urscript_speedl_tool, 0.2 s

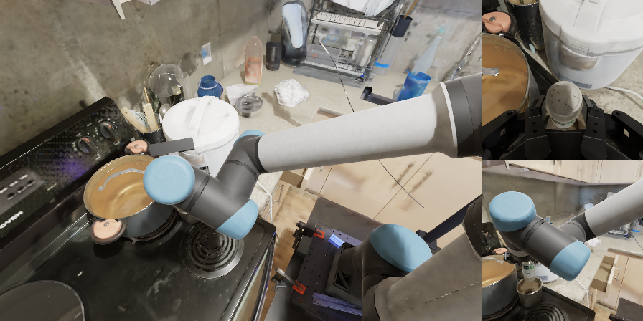R -156 500 386, -16 77 62, 97 -1 26, 42. Camera 885, 0 75 66, 100 0 0

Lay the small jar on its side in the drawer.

speedl(in_tool([0.066, 0.084, -0.119, -0.15, -0.15, 0.24]), a=5)
rq_move(248)
